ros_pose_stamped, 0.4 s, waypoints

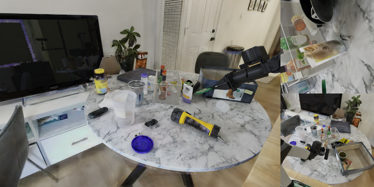R 403 -35 149, 79 0 -61, -61 -2 -79, 4. Camera 161 615 433, 68 -57 -46, -64 -76 0
pose: {position: {x: 0.4025, y: -0.0353, z: 0.1491}, orientation: {x: -0.640, y: 0.629, z: -0.315, w: 0.308}}
gripper: {position: 0.0041}

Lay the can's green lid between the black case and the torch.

pose: {position: {x: 0.4033, y: -0.0262, z: 0.0805}, orientation: {x: -0.599, y: 0.644, z: -0.351, w: 0.321}}
gripper: {position: 0.0000}
